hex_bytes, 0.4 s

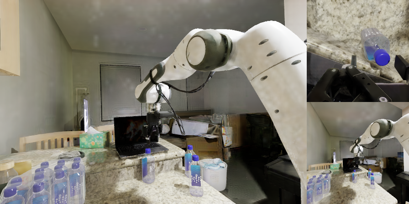R -10 220 847, -4 100 0, -69 -3 -72, 64. Camera 439, 0 -1 100, 100 3 0

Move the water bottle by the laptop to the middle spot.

7968918697FC80780248C
